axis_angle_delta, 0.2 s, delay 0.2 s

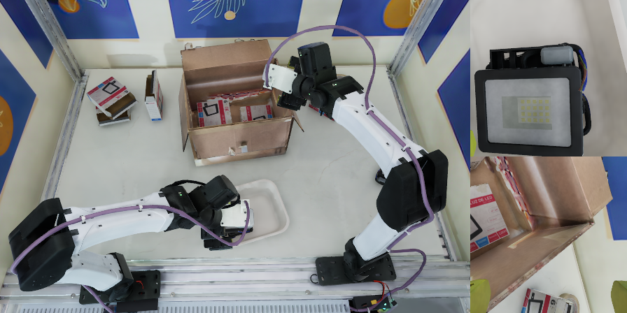R 451 -162 252, 74 23 -63, 67 -32 67, 73. L 132 22 82, 16 -40 -90, -98 2 -18, 92. Camera -175 18 942, 51 -3 -86, -7 -100 -1

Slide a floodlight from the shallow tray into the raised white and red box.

right position: -4.7 -2.9 3.0; rotation: 0.73 -0.56 0.39 12.3; gripper: 7.2
left position: 1.2 -0.6 -1.0; rotation: -0.36 -0.73 0.58 3.0; gripper: 9.3
